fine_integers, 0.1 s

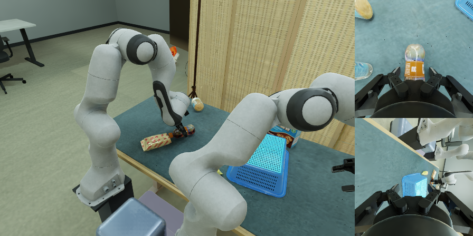R 406 -567 225, -17 75 -64, -14 62 77, 85. L 485 181 30, 37 -19 -91, -45 -89 0, 85. Camera -369 -435 856, 65 50 -57, 61 -79 1
40646,-56695,22520,2989,-27444,-12956,8454,48450,18098,2998,28966,-6823,6360,8494

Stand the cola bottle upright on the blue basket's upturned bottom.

40642,-56688,22523,2988,-27432,-12969,8483,48521,18106,2831,28973,-6845,6342,8470
